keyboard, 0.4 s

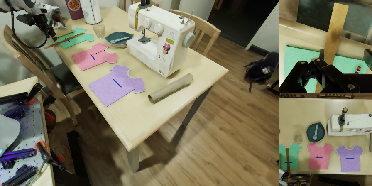R -610 510 892, 3 100 3, -83 1 55, 70. Camera 552, 1 78 62, 100 -1 0

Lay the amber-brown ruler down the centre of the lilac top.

> a9 f13 s20 k2 e8 j2
